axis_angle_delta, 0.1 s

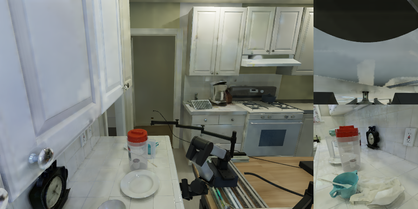R 276 39 67, 80 -37 -47, -3 -81 59, 28. Camera 464 861 871, -6 -96 -26, -100 6 0

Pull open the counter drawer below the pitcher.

position: -2.8 0.0 -0.3; rotation: 0.37 0.77 -0.52 5.8; gripper: 0.0
